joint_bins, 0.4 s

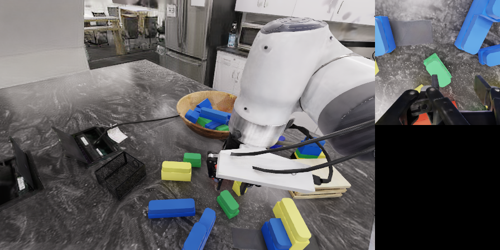R joints 0 -5 34 -127 1 125 98, 432 295 131, 4 0 -100, 91 41 3, 51. Camera 386 580 496, 43 -69 -58, -83 -56 5

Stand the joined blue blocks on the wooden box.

131 144 131 141 119 126 167 151
